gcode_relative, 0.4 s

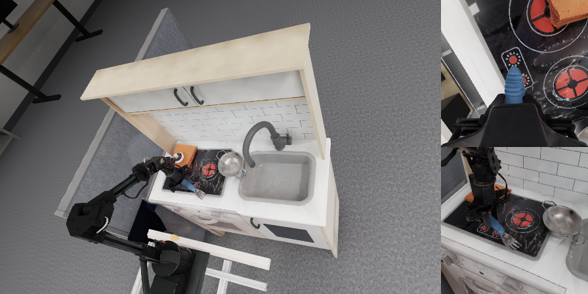R 245 45 69, -1 0 -100, 93 -38 -1, 22. Camera 16 -500 764, 41 49 -76, 26 -87 -42

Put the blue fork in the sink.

G91 G1 X3.1 Y-117.8 Z0.6 A0.0 B0.5 C-18.1 S0.0
